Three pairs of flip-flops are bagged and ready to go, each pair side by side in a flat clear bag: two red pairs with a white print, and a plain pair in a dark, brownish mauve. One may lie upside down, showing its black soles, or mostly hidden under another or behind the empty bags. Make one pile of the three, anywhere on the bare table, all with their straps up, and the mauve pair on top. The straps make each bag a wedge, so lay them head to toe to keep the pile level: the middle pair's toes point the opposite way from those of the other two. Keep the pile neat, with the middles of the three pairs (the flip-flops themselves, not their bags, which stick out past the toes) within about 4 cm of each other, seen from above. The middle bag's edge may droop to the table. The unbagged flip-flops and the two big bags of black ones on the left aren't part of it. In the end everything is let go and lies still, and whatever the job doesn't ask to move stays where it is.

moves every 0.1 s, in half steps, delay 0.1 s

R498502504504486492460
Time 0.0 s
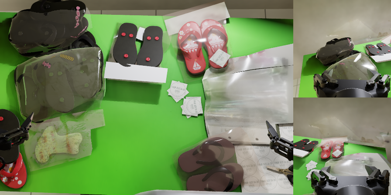C576 R580717294481558579597501523090e594646146 L419715300524559577595501470090e413672155

R495502510505472484460
R497506510505468480465
R495504512507466480484
R495508512507466480494
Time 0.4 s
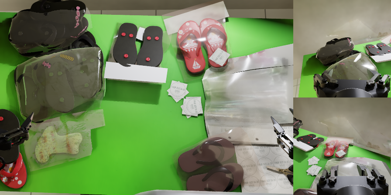C576 R579717296473557577591489540049e600645150 L419715300524559577595501470090e413672155

R497508512507468480500
R493508512507468480500
R493506512507466480500
R491506515509466481500
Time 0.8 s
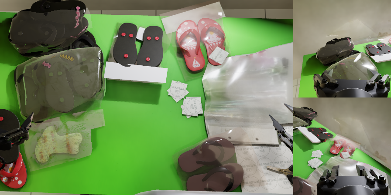C576 R577718298463558573576474559045e609643156 L419715300524559577595501470090e413672155

R491508517509468481500
R487510515509468481500
R481508517511466483500
R479510517513466483500
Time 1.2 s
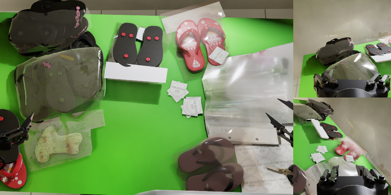C576 R575719301454558567556460573045e617642164 L419715300524559577595501470090e413672155

R477514517513466483500
R471516518513466485500
R467516520513468485500
R461518520515468487500
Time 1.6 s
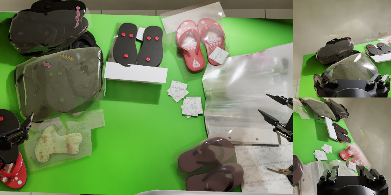C576 R570722304445558561531447579045e624642175 L419715300524559577595501470090e413672155

R455518521517466487500
R447526521519468487500
R437528524521468489500
R433530520520472493500
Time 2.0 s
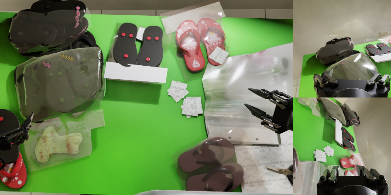C576 R561726309438555556508434575045e631641188 L419715300524559577595501470090e413672155

R433530520520476495500
R445526513516480495500
R447528511516482493500
R439530516518484495500
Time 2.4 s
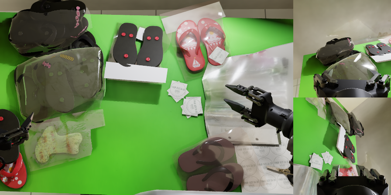C576 R548731313431549553497425566045e637640206 L419715300524559577595501470090e413672155

R433530524524484495500e457656450
R450504531518494503500e456638440
R452498533516500507500
R445516525518496501500
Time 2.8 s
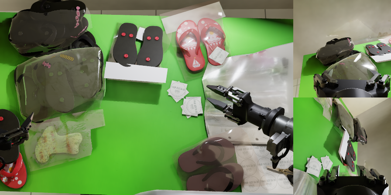C576 R538737315428546552488418555045e631658204 L419715300524559577595501470090e413672155

R435522522518494503500e430618472
R453512517514496505500e434598466
R465506520510502505500
R467510516510500501500
